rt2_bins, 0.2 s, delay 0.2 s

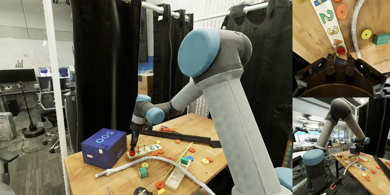R 642 38 68, 16 20 -97, -78 63 0, 41. Camera 54 478 541, 70 -67 -25, -69 -72 -2

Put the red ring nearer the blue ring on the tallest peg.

0 128 128 130 128 128 128 132
